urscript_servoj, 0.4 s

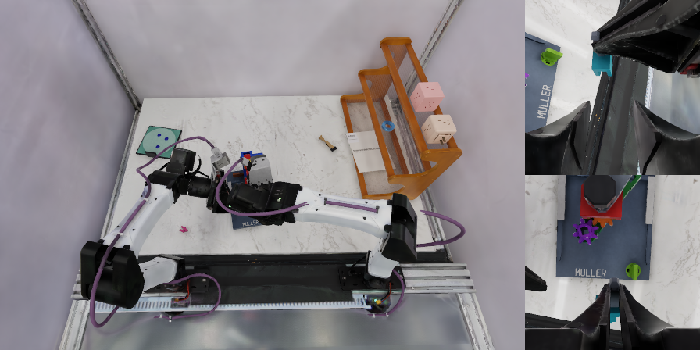R joints 72 99 88 -55 40 51, 194 39 181, 70 14 -70, 21 -98 2, 7. L joints -13 69 48 -42 68 19, 176 107 186, -4 -94 -33, -75 -19 63, 38. Camera -167 28 953, 50 0 -87, -1 -100 -1
servoj([1.2623, 1.7225, 1.5388, -0.9514, 0.6988, 0.8902]) # right
rq_move(233) # right
servoj([-0.2284, 1.2055, 0.8439, -0.7300, 1.1847, 0.3337]) # left
rq_move(142) # left

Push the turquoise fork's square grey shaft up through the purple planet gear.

servoj([1.2905, 1.7161, 1.5728, -0.9001, 0.7716, 0.9343]) # right
rq_move(255) # right
